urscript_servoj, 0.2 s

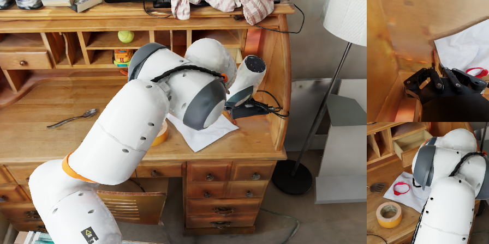R joints -45 46 15 -95 12 154 -62, 643 -363 51, 34 9 -94, -26 96 0, 17. Camera -277 -248 957, 68 6 -73, 9 -100 0
servoj([-0.7898, 0.8062, 0.2648, -1.6611, 0.2048, 2.6867, -1.0797])
rq_move(204)

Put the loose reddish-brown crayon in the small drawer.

servoj([-0.7903, 0.8119, 0.2675, -1.6576, 0.2059, 2.6930, -1.0818])
rq_move(202)
